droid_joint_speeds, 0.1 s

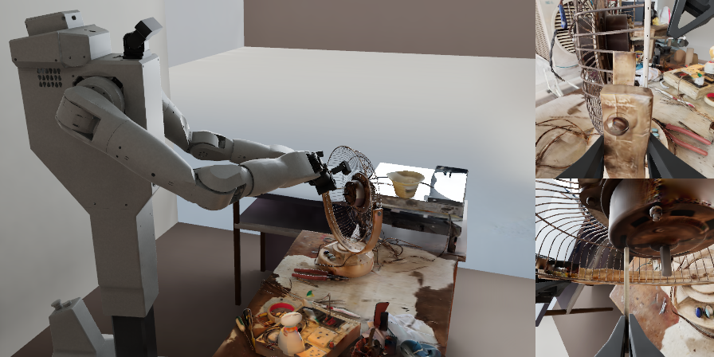R joints -62 -14 78 69 -115 -30 -21, 703 212 313, 33 70 -64, 35 -72 -60, 3. L joints 25 37 -10 -50 32 -12 76, 688 401 261, 47 -87 -12, -88 -48 0, 31. Torso joints -157. Base. Head 5 46. Camera 670 -1631 1019, -10 93 -34, 99 10 0

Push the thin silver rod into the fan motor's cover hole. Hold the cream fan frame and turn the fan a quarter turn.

[0.00, 0.01, 0.01, 0.00, 0.01, -0.01, 0.01, 1.00, 0.00, 0.00, 0.00, 0.00, 0.00, 0.00, 0.00, 1.00, 0.000, 0.000, 0.000, 0.00, 0.00, 0.00]
